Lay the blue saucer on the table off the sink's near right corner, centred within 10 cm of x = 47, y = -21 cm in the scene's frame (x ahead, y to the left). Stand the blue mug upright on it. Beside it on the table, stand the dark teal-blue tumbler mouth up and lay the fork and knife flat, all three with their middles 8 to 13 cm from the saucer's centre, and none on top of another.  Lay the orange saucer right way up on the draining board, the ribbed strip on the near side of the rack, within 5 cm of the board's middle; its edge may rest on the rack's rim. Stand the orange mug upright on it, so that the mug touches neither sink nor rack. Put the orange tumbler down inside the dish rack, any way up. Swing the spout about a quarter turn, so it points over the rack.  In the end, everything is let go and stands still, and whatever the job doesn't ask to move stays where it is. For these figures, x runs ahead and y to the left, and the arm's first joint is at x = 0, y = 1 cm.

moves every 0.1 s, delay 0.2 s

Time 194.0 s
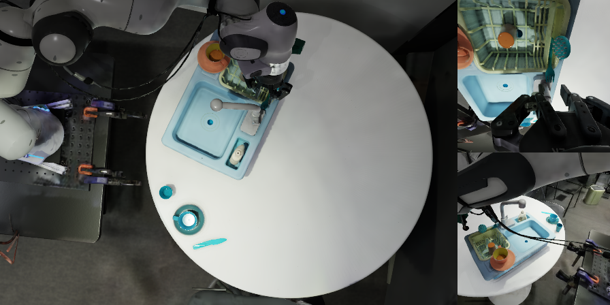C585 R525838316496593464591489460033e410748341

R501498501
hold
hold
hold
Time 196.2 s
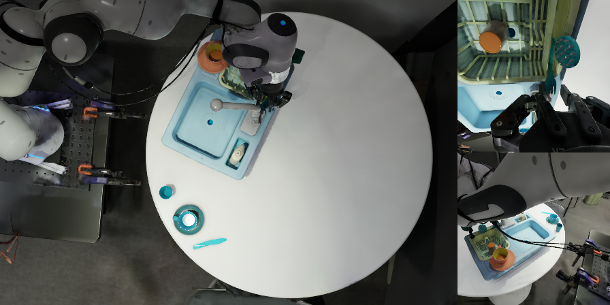C585 R526850313496592462591488460033e414754342

R498504501503496500500
R497503501502497500500
R497501502
R496499502
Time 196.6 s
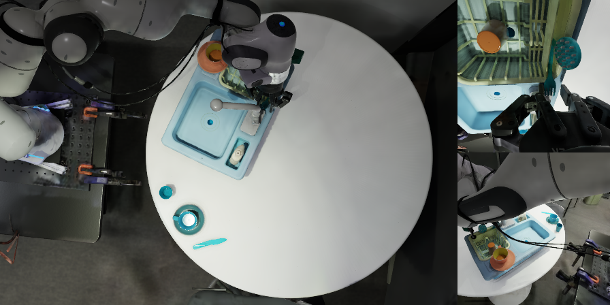C585 R527851312497592462592487462033e413754342

R496498501
R497498501
R498498500
hold
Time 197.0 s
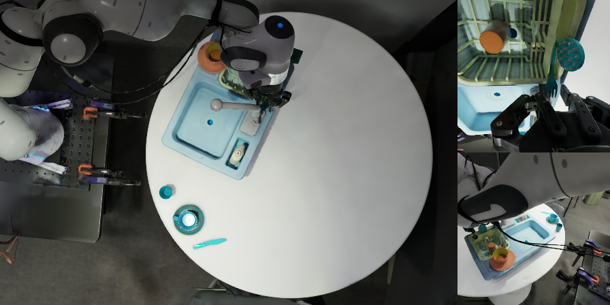C585 R526851313497593464592488463033e413753342

hold
hold
hold
R501499499499500500467
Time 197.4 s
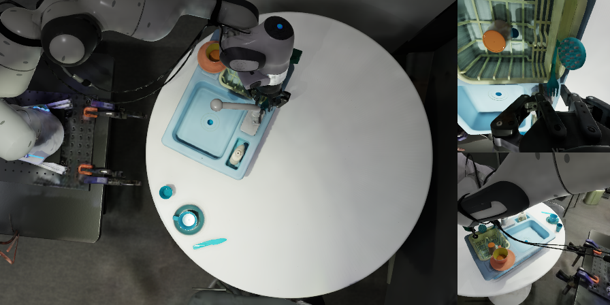C585 R525851313497593464592489463033e413752341

R501499499499500500467
R501499499499500500470
R501499499499500500479
R501499500499500500480
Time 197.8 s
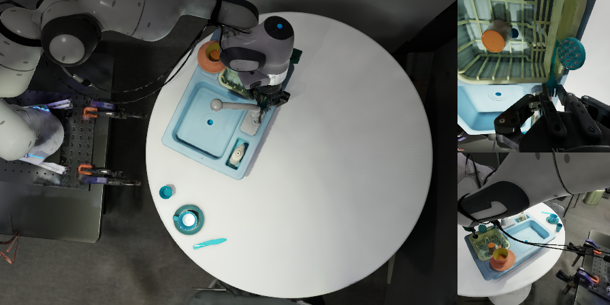C585 R525851313497593464592489463020e413752341

R501500500499500500480
R501500500500500500480
hold
hold
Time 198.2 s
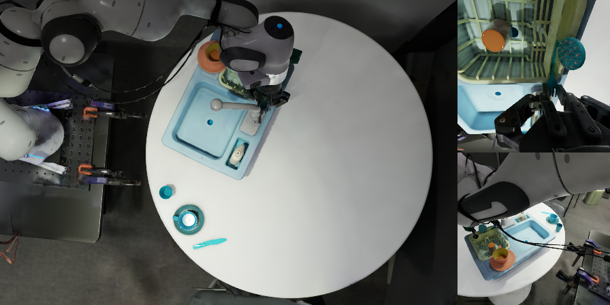C585 R525851313497593464592488463020e413752341

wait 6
R501493500498501501490
R501486500496501502490
R500478499494501503490
R499473497492501504490
R499467497491502504490
R498463498491502503490
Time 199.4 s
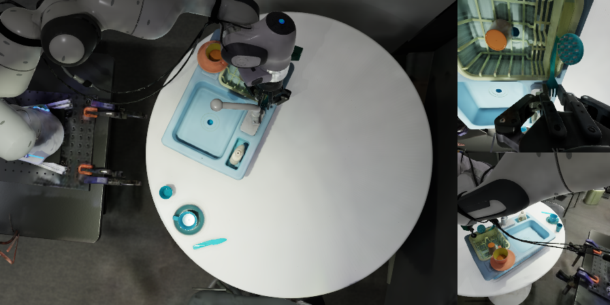C585 R526846314496592461593489465020e413752341

R497459502493502502490
R496456504496502501490
R495461506498501500490
R494466505500501500490
